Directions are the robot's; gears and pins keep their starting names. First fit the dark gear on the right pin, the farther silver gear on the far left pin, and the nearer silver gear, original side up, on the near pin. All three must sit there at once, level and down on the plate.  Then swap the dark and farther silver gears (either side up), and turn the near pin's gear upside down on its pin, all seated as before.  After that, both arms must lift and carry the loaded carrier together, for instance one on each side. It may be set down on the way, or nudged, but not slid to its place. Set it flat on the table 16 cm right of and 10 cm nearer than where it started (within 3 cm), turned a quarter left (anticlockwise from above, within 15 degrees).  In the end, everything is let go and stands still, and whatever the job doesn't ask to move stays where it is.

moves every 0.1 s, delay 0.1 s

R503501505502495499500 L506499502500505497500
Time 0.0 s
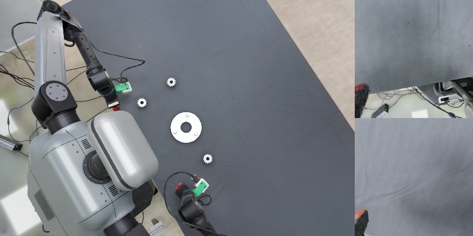C584 R512791203502599511570507429085 L432795301502599487538487408084

R506503508503491499500 L511500505500510495500
R507503509503491499500 L513500506500511495500
R509503509503491498500 L513499508500510495500
R509503510503490498500 L514498508500511494500
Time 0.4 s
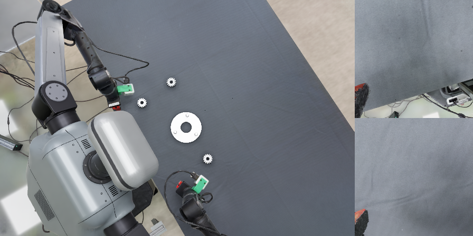C584 R514791207501599516578509438085 L435794301507599485523484404084

R509503509503491498500 L512499509500510495500
R508503510503491499500 L512499509500509495500
R508503510503491499500 L513499509500510495500
R508503509503492498500 L512499508500510495500
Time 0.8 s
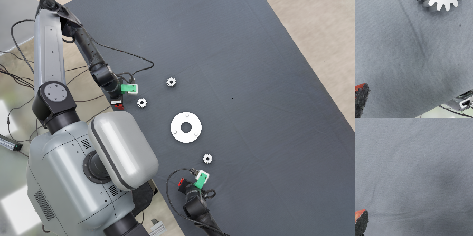C584 R517792211501597522587510451085 L441794303512598483505482402084

R508503510503491498500 L513498508500510495500
R508503511503490499500 L513498508500510495500
R508503510503491499500 L513499509501509495500
R508503509503491499500 L513499509501510494500
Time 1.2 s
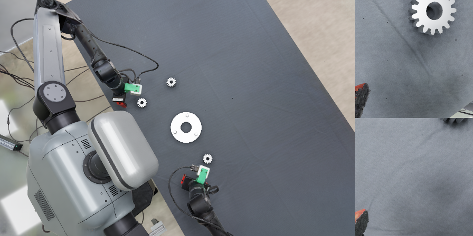C584 R520792216500596528593510465085 L446793305517597480487482402084

R508503510503490499500 L513498508500511494500
R508503509503491499500 L512498508500510495500
R507503509503491499500 L513499509500510495500
R507504509503490499500 L514499508500510495500
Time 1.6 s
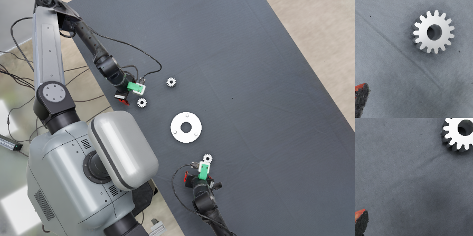C584 R523793221498594534598510480085 L451792307521595477469484406084

R507503509502491499500 L513499509500509495500
R508503509502491499500 L513498508499510494500
R508504511504490499500 L513499509500510494500
R507504510503492499500 L512499509500509495500
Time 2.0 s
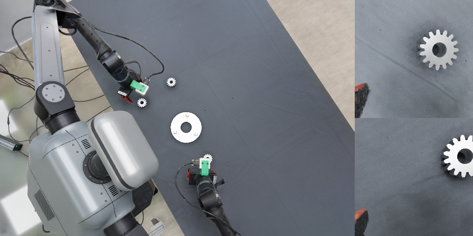C584 R525793226494592538600508496085 L456792309525593472452487413084

R507504508502492499500 L512499508500509496500
R506503509503492499500 L512499508500509496500
R506504507502493500500 L512499506500508495500
R505504505501494500500 L511499505499506496500
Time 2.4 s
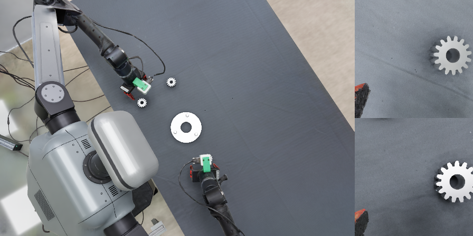C584 R528794230491590542599505509085 L460792311526591469440490421084

R505503505501495500500 L509500504499506497500
R504503505502495500500 L509500504500506497500
R504504505502495500500 L509499503500505497500
R504504504501496500500 L509499503499505497500
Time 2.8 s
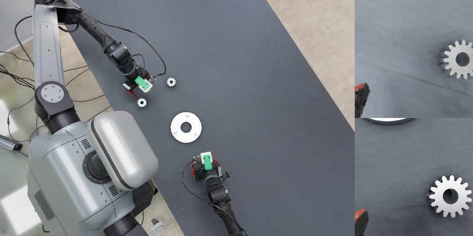C584 R529794233488589544598504518085 L463792313527590466432493427084

R503503503500496500500 L508500503499505497500
R502503503500496500500 L507500503500504497500
R502503502 L505500502500503498500
R502503501501498500500 L505499502499502499500
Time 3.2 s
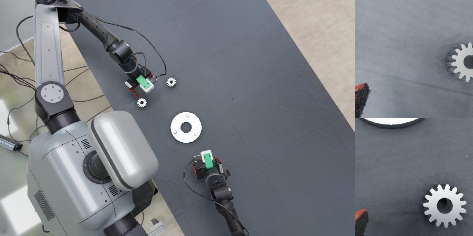C584 R530795235487588545597503524085 L466792313528589464427495432084

R502502501501497500500 L505499502499503498500
R502503500 L506500502500503498500
R502503501500498500500 L505500502500502499500
R502503502 L505500502500503498500
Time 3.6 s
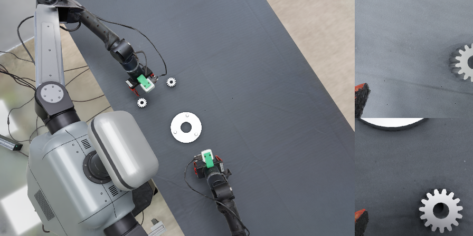C584 R531795236486588546596502527085 L467792314528588463425496435084

R502503501500498500500 L505500502500503498500
R502503501500497500500 L504500502499502499500
R502503501 L505499501499502499500
R503503501500498500500 L505499502500502498500
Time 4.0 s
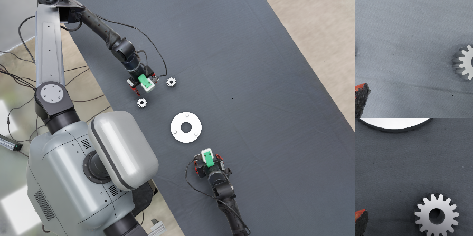C584 R532796237484587546595500531085 L468792314528588461422498438084

R502502501501497500500 L505500502500503498500
R502502501 L505500502499503498500
R502503501500498501500 L506500502499502498500
R501502500 L504499502
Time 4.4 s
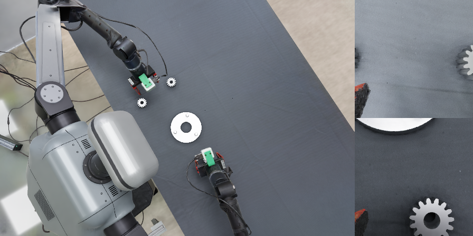C584 R532796239483587547594500535085 L469792315528587460419499441084

R501502499 L502499501
R501502498
R501502498
R500502498
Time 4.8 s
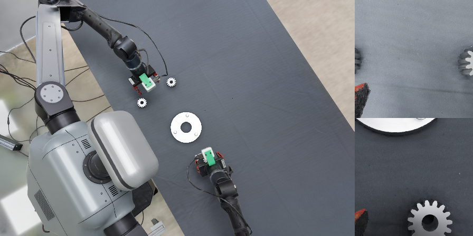C584 R533796239482586547593500536085 L470792315528587460419500442084

R500501498
R500501498
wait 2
L507503503
L525510509
L546515513
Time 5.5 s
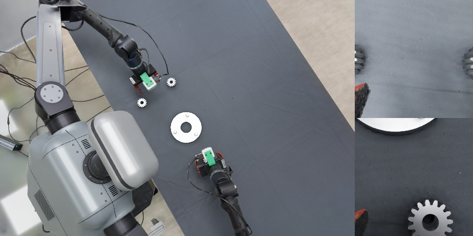C584 R533796239482586547593500536085 L472793317529587460419500441084

L559516512
L558513507
L542508501
L520503496
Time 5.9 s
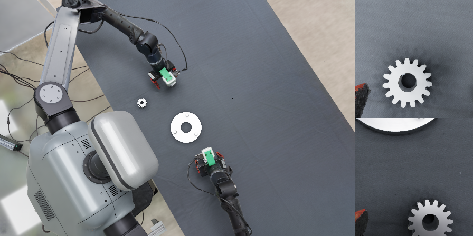C584 R533796239482586547593500536085 L489798323529587460419500441084

L506500496
hold
hold
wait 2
R501505500500500500479 L499503500500501500479
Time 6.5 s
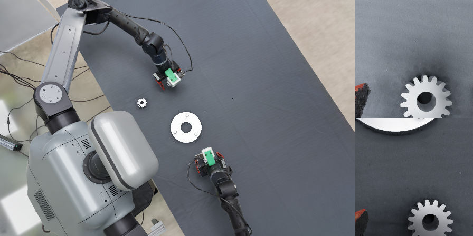C584 R533796239482586547593500536085 L495799322529587459419500442084

R501508499500499500479 L499505501500501500479
R502510499500499500489 L499506500500501501489
R500509500 L500506500
R499508500 L499506498
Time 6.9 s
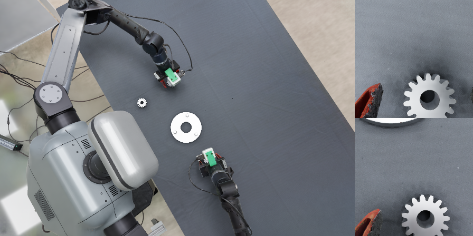C584 R534799238482587547593499536065 L495800323529587460418501443064

R499507501501499500500 L498506499500501500500
R499507501 L498506499
R499507501500499500500 L499505499500501501500
R499506501 L499505499
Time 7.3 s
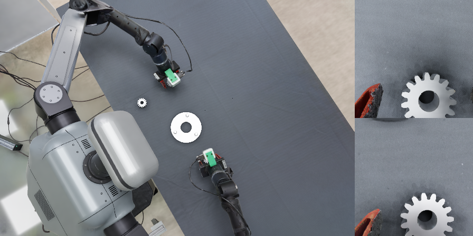C584 R534802238482587547593500537065 L495801323528587459418500443064

R499505501 L500504499
R499505501 L499505499499501500500
R500504501501499500500 L499504499
R500504501 L498504499
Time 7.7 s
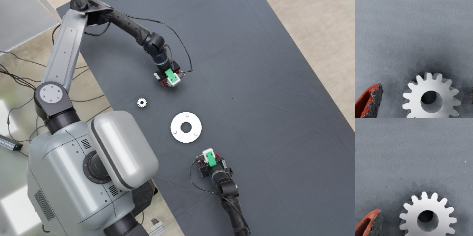C584 R535803238481587546593500537065 L495802323528587459417500444064

R499504501 L499504498
R499505501500499500500 L499504499500501500500
R499504501 L499504499
R499504501 L499504499
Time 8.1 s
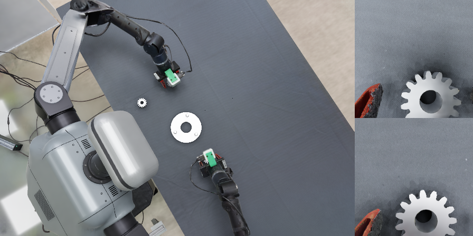C584 R535805237481587546592499538065 L494803323528587459417500445064

R499504501 L499504499
R499504501 L499504499
R499504501500499500500 L499504499500501501500
R499504501 L499504498
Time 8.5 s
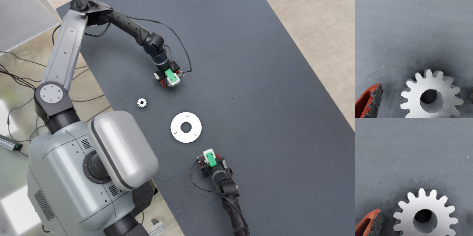C584 R535806237481587546592499538065 L494804323527587459416500445064

R498503502 L500503498
R498501502 L499502498
R498501501 L499502499
L499502499
L499502499
L499501499
hold
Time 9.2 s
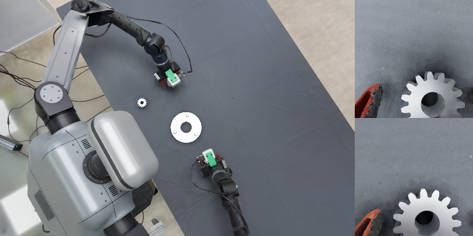C584 R535807237481587546592499539065 L495804323527587458416500446064

hold
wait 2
R499500501500499500489 L499502500500500500489
R498501501500499500489 L499503500500500500489
R498501501500500500460 L499502500500500500460
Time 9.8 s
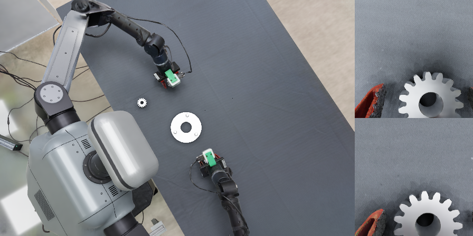C584 R535807238481587546592499540057 L494805323527587458416500446057

R499500500500500500460 L500501500500500500460
R500500500500500500460 L500500500500500499460
R500500500500500500460 L500500500500500499460
R500500500500500500460 L500500500500500500460
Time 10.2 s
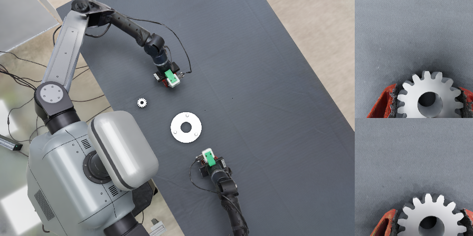C584 R534807238480587546592499540042 L494805323526587458416499446042

R500494500 L500494500
R500488500 L500488500
R500484500 L501484501
R500480502 L503480502
R503480500 L503479504
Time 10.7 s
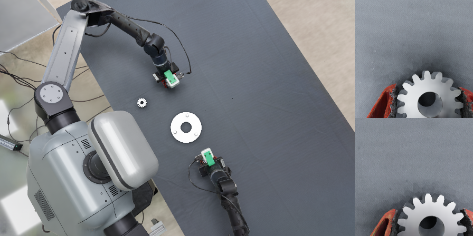C584 R533805238480587546591500541042 L493803322525587458416498446042

R503481499 L503479504
R502481499 L503480504
R502481500 L503480503
R502486500 L503484502
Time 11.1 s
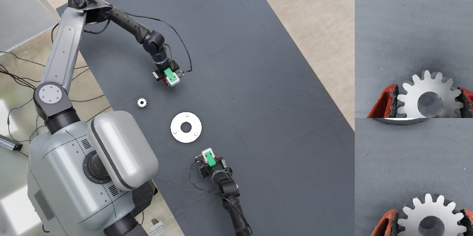C584 R533799238480587546591500541042 L493797322525587458416498446042

R502492500 L503490503
R501495499 L502494503
R501496499 L501496502
R501496499 L502496502
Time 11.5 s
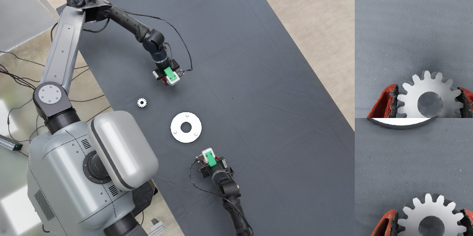C584 R534797238480587546591500541042 L493795322525587458416499446042

R501496500 L502495502
R501496500 L502495502
R501497500 L502496501
L501498500
hold
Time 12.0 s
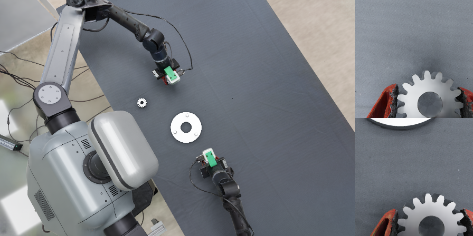C584 R534796238480587546591500540042 L494794323526587458416499446042

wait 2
R497499508500499500490
R490498528500495500490
R480495553501491500490
R469491571502488501490
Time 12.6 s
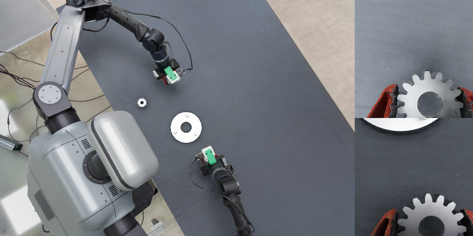C584 R533796239480587544591500541042 L494794323526587458416499446042

R465490567502487500490
R472492548501491500490
R485496523501496500490
R496499508
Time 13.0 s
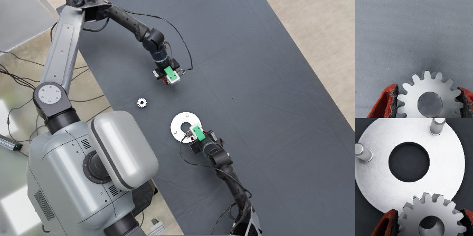C584 R521792263473586543584500554042 L494794322526587458416499446042

R502501501
R502501501
R502501501
R502501501
hold
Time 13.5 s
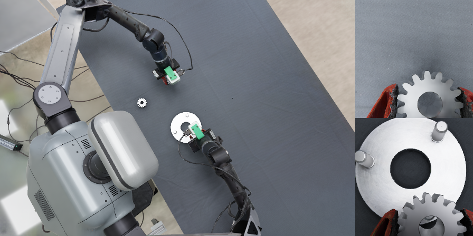C584 R521792264473586543584500554042 L494794322526587458416499446042

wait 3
R500503500
R500505500
R500506500
R499506500
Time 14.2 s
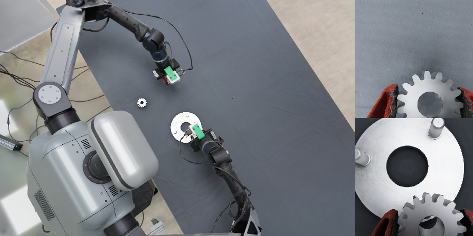C584 R522793264473587543584500554042 L494794322526587458416499446042

R499505500
R499505500
R499504500
R499504500
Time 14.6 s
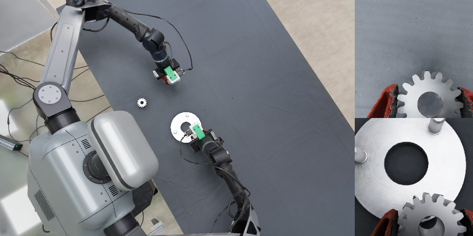C584 R522795264474587542585500553042 L494794322526587458416499446042

R499504501
R499504501
R499504500
R498504501
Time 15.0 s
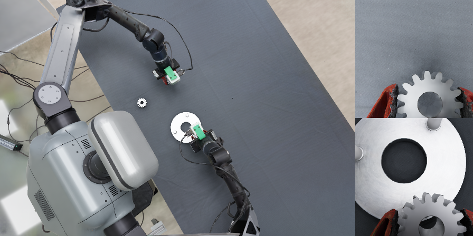C584 R523796264474587542585500553042 L494794322526587458416499446042

R498505501
R498505501
R497504501
R497502501
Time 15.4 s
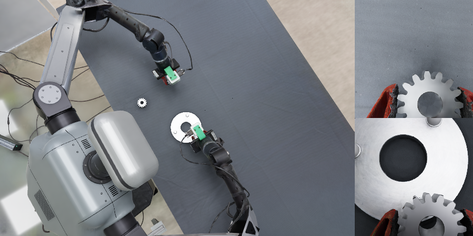C584 R523798263474587542585500553042 L494794322526587458416499446042

R497500502
R497500502
R497500502
R497500502
R497500501
hold
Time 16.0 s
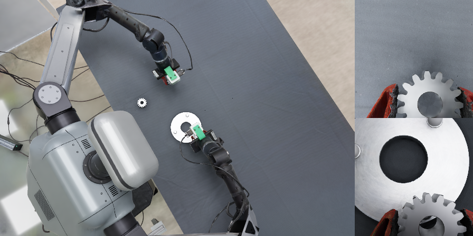C584 R523798264473587543585500553042 L494794323526587458416499446042

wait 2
R499501501
R499501501
R498502501
R499503500
R499504501
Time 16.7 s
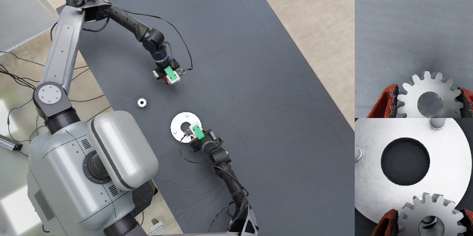C584 R522799264473586543584500554042 L494794323526587458416499446042

R500504501
R500503501
R500503500
R500504500
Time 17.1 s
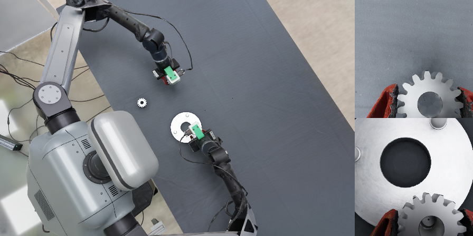C584 R522800264473586543585500553042 L494794323526587458416499446042

R501504500
R501503500
hold
hold
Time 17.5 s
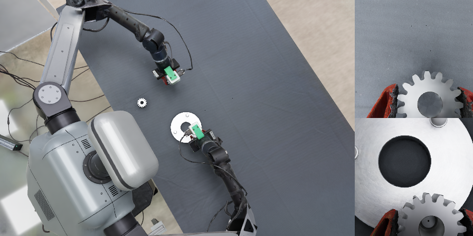C584 R522801264473586543585500553042 L494794323526587458416499446042

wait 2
R500507500
R500512500
R500514500
R500510499
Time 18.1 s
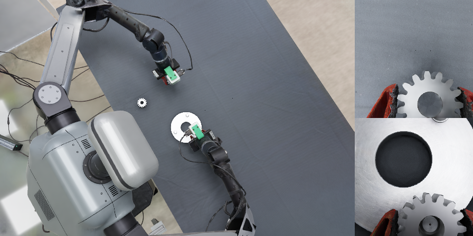C584 R522804264473586543585500553042 L494794323526587458416499446042

R500504500499500500529
R500502500499500500529
R500502499499500500524
R500502498499500500506
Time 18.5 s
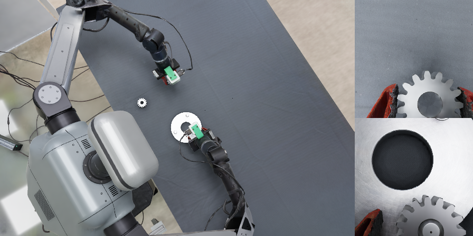C584 R522805265473586543584500554067 L494794323526587458416499446042

R501502498
R501501498
hold
R500495498
R500489499
R501484500
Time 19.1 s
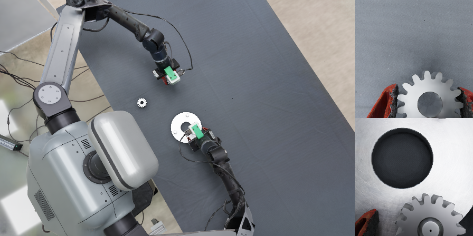C584 R522805265473587542584500554070 L494794323526587458416499446042

R501483500
R500483499
R501484498
R502484498
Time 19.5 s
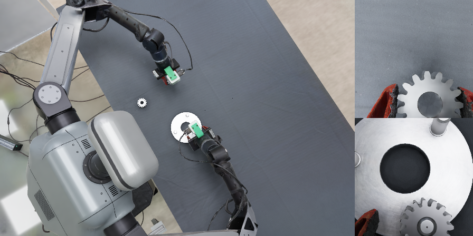C584 R521798266473586542584500555070 L494794323526587458416499446042

R502490498
R502495498
R501499497
R500499497
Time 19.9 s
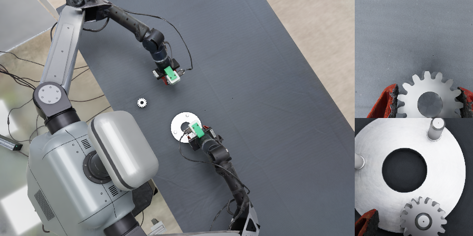C584 R522795266473586543584499555070 L494794323526587458416499446042

R501499497
R501499498
hold
hold
hold
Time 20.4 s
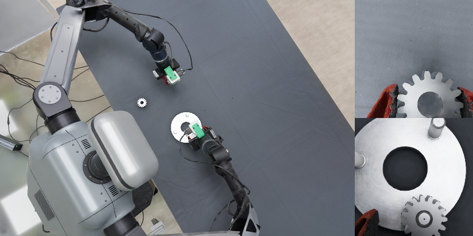C584 R522795265473586542584500554070 L494794323526587458416499446042

hold
R504499492
R512498472
R522495450
R527493437
R524491440
